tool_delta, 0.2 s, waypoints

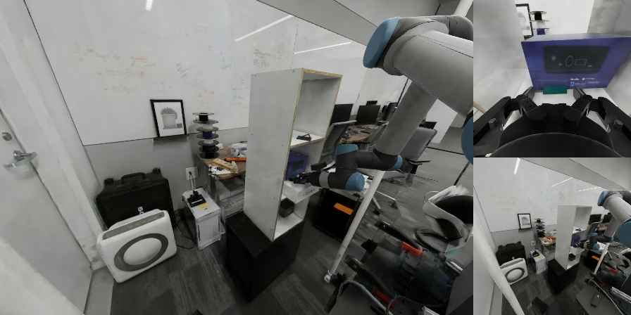R 342 431 728, -51 39 77, 84 3 55, 85. Camera 216, 1 40 92, 100 -2 0

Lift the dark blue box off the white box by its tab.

R502501501500502499490
